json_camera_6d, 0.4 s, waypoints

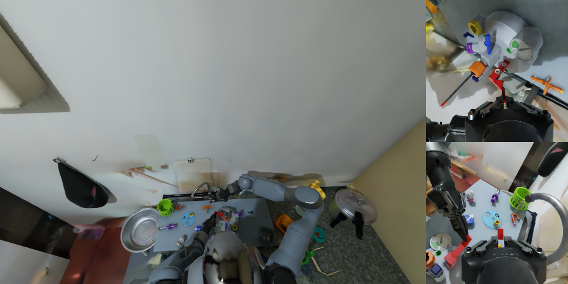R -5 411 1129, -71 56 42, -43 -82 37, 12. L 17 490 1115, 40 -30 87, -79 36 49, 6. Camera 1313, -1 -70 -72
{"right": {"position": [-0.005, 0.411, 1.129], "rotation": [-0.555, -0.081, -0.828, -0.431, -0.823, 0.369], "gripper": 0.012}, "left": {"position": [0.017, 0.490, 1.115], "rotation": [0.460, 0.883, 0.096, -0.793, 0.360, 0.491], "gripper": 0.006}}

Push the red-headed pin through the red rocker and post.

{"right": {"position": [0.038, 0.485, 1.176], "rotation": [-0.297, 0.381, -0.876, -0.916, -0.373, 0.148], "gripper": 0.000}, "left": {"position": [0.017, 0.490, 1.115], "rotation": [0.461, 0.882, 0.096, -0.793, 0.361, 0.491], "gripper": 0.000}}
